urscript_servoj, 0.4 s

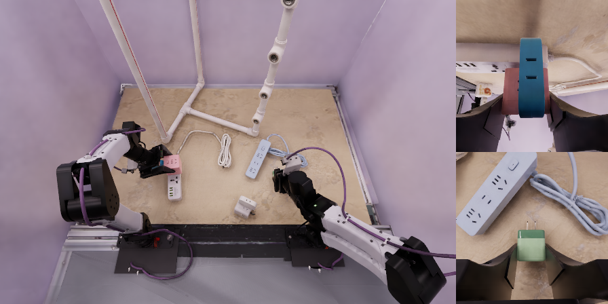R joints 35 46 6 7 17 11, 227 -200 40, 83 21 -52, 25 -97 1, 41. L joints 8 89 54 -54 26 -91, 263 234 73, 4 -42 -91, 99 15 -2, 60. Camera -108 10 855, 48 0 -88, 0 -100 0
servoj([0.6044, 0.7950, 0.1072, 0.1214, 0.3029, 0.1847]) # right
rq_move(137) # right
servoj([0.1359, 1.5571, 0.9361, -0.9510, 0.4454, -1.5912]) # left
rq_move(83) # left

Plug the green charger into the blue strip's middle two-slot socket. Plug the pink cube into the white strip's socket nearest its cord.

rq_move(255) # right
servoj([0.1365, 1.5591, 0.8858, -0.9027, 0.4040, -1.5893]) # left
rq_move(200) # left
